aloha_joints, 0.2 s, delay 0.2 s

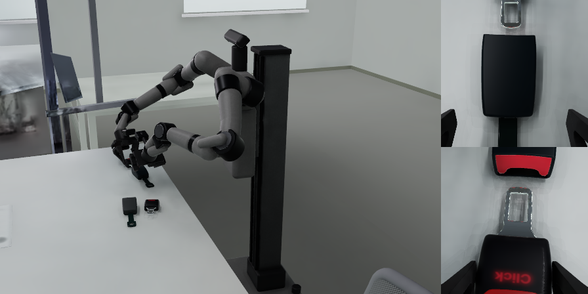R joints -31 64 -43 -97 13 -13 -72, 440 -182 25, -19 63 -75, 96 29 0, 53. L joints -26 51 -50 -134 24 49 -26, 402 -19 55, 14 -64 -75, -97 -23 2, 79. Torso joints 520. Base. Camera 613 1872 825, -25 -91 -34, -96 26 0
[-0.453, 0.890, -0.881, -2.343, 0.419, 0.847, -0.449, 0.88, -0.533, 1.110, -0.745, -1.692, 0.231, -0.227, -1.261, 0.59, 0.520, 0.000, 0.000, 0.000]

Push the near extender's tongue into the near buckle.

[-0.454, 0.876, -0.880, -2.325, 0.410, 0.847, -0.449, 0.88, -0.533, 1.110, -0.740, -1.692, 0.233, -0.231, -1.259, 0.13, 0.520, 0.000, 0.000, 0.000]
